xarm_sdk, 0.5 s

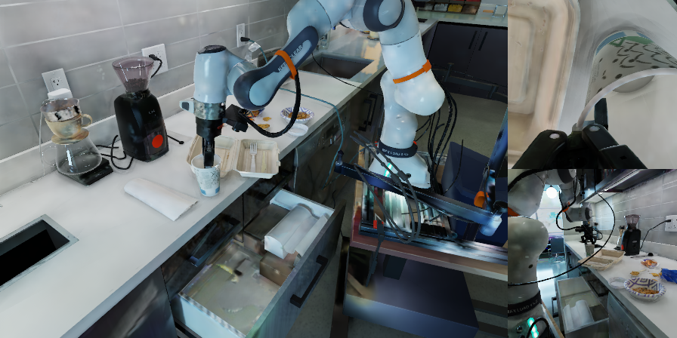R 559 409 95, 10 7 -99, -46 89 2, 50. Camera 173 1139 630, 26 -79 -56, -95 -31 0
arm.set_servo_cartesian([559.3, 408.9, 95.0, 179.0, 6.7, -152.8])
arm.set_gripper_position(500)

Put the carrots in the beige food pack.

arm.set_servo_cartesian([563.0, 408.2, 95.0, 179.2, 8.5, -153.7])
arm.set_gripper_position(319)
